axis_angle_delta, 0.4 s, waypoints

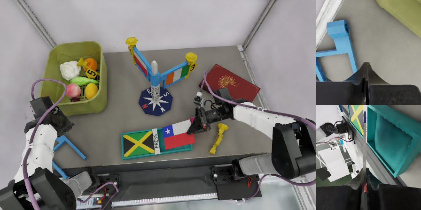R 181 -116 111, -7 89 -46, 4 -46 -89, 4. L 241 432 96, 38 33 -86, 62 -79 -3, 0. Camera -33 32 816, 45 -3 -89, -7 -100 -1

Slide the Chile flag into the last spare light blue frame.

right position: 0.0 0.0 0.0; gripper: 0.0
left position: -2.7 5.3 -3.6; rotation: 0.09 -0.36 0.93 8.2
